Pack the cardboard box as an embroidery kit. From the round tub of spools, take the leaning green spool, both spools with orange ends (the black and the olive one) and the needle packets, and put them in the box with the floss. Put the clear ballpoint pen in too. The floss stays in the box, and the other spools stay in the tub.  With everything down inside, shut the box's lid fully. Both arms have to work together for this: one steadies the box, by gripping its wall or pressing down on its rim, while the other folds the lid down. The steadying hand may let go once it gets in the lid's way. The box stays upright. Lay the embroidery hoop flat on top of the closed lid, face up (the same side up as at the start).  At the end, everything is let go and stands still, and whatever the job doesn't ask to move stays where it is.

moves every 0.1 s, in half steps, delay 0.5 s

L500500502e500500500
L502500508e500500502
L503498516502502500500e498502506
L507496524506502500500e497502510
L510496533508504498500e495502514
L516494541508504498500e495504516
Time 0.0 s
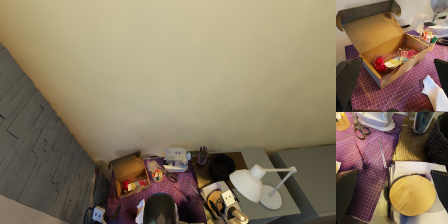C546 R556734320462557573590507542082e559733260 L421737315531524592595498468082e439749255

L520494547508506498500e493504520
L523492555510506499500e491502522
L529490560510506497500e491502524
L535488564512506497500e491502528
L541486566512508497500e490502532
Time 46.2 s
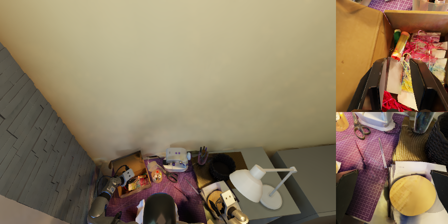C546 R556734320462557573590507542082e559733260 L439760358551570550554520418026e415709293

hold
hold
hold
hold
hold
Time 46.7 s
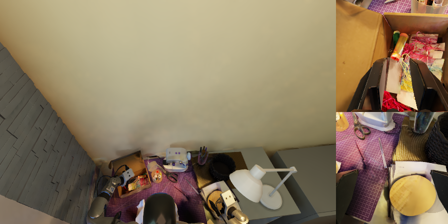C546 R556734320462557573590507542082e559733260 L439759357551570550554520418026e415708293

L510496495503512510500
L521492489505524520500
L517496489505522520500
L517500487503522522500
L519498485505526526500
L525494485506532530500
L523498485506534532500
L523500487506534532500
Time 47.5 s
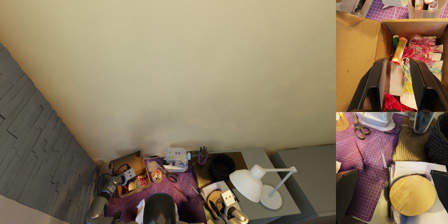C546 R556734320462557573590507542082e559733260 L441757357551570549548524416026e415707293

L525500489508534532500
L528502491508534532500
L528502493508534532500
L526502495506534532500
L526502497508534532500
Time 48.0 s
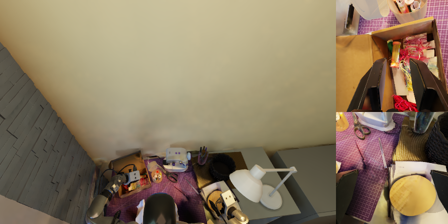C546 R556734320462557573590507542082e559733260 L447755355546578542521536409026e415704294

L524504501508534534500
L524506501508534534500
L524506505508534532500
L524506507508534532500
L524506509508534532500
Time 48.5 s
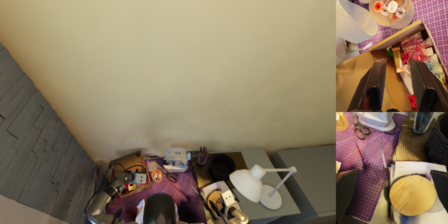C546 R556734320462557573590507542082e559733260 L453753354538585537489544411026e417703297

L524506509510534533500
L521506513510534533500
L521506517510534533500
L521508519510534533500
L519508521510532533500
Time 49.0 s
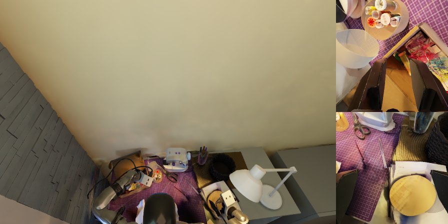C546 R556734320462557573590507542082e559733260 L459754354528590534460543419026e420702302

L517510521510532533500
L517510521508530530500
L511506517507522522500
L509506518507518520500
L509506518507518520500
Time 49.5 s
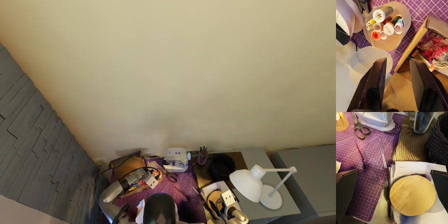C546 R556734320462557573590507542082e559733260 L465755357515593535429534438026e426702309

L513506519507520520500
L507504516505516516500
L507504514505516514500
L507504514505514514500
L507502514505514512500
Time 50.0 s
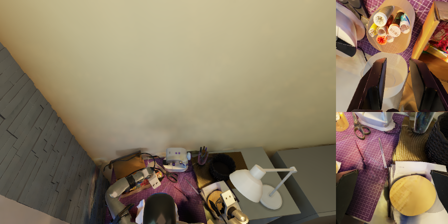C546 R556734320462557573590507542082e559733260 L469757360505593537414523454026e433702314

L507502514505512512500
L505502512505512512500
L507502512505512510500
L503500510506508508500
L503500510504508508500
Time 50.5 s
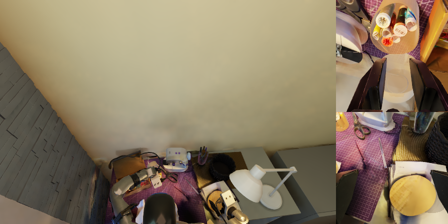C546 R556734320462557573590507542082e559733260 L471758363500592539407515465026e437702317

L505502510503510510500
L505502512505510510500
L505502512505510510500
L505500512505510510500
L505500512505510510500
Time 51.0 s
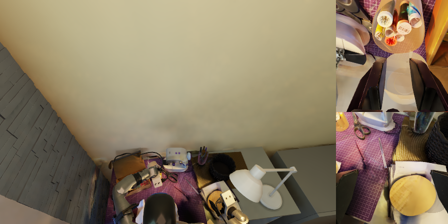C546 R556734320462557573590507542082e559733260 L473759364498591541405510472026e440702318

L505500512505510510500
L505502512503510510500
L503502510504508508500
L500500508504506506500
L500498506504504504500
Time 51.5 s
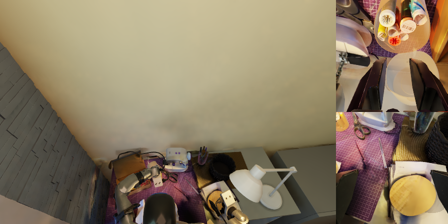C546 R556734320462557573590507542082e559733260 L474760366495590543403506478026e442702319

L500498506
L500498506
L500498504
hold
hold
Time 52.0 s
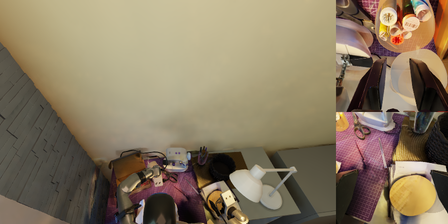C546 R556734320462557573590507542082e559733260 L475760367494590544402502482026e444703320

hold
hold
L502504500
L502508500502498500500
L500510500
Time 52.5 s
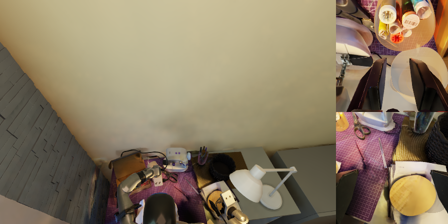C546 R556734320462557573590507542082e559733260 L475760367494589545401501483026e445702320

L498514500502496500500
L500514498
L500514498502498500500
L500514498
L500516498502498500500
L498514498
L498514498502496502500
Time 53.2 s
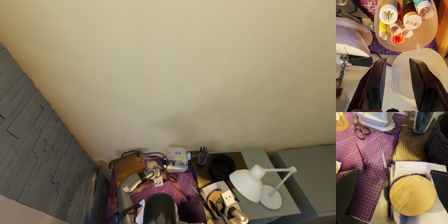C546 R556734320462557573590507542082e559733260 L475761368493588547402501482026e445703320

L500514498
L498514498
L496510498
L496506500
L496504500
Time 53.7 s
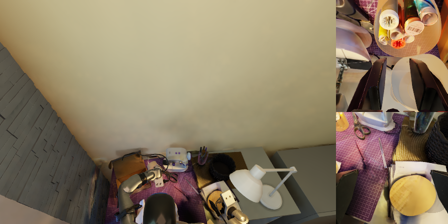C546 R556734320462557573590507542082e559733260 L475763368492587548402501481026e445705320

L496504500
L498506498
L498504498
hold
hold
